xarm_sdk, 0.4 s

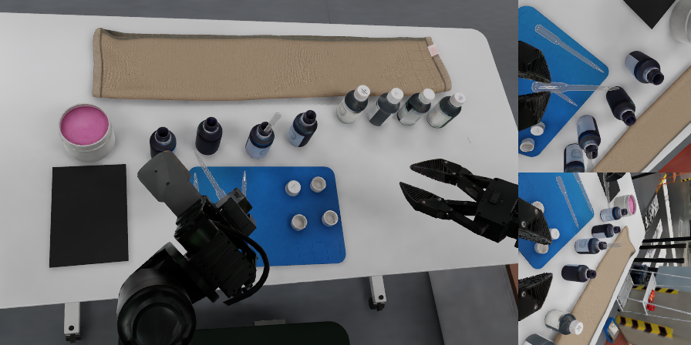R 403 -196 183, 57 67 -47, 76 -64 0, 36. L 381 111 130, 51 -17 -84, 50 -74 45, 10. Camera 147 209 855, 36 -20 -91, -8 -98 18
right.set_servo_cartesian([403.3, -196.1, 182.9, 179.5, -62.1, 50.3])
right.set_gripper_position(325)
left.set_servo_cartesian([380.8, 110.6, 129.9, 151.9, -17.2, 42.7])
left.set_gripper_position(95)

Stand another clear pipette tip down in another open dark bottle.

right.set_servo_cartesian([403.4, -196.1, 183.0, 179.5, -62.1, 50.3])
right.set_gripper_position(328)
left.set_servo_cartesian([430.9, 123.9, 189.2, 148.9, 10.4, 67.8])
left.set_gripper_position(0)
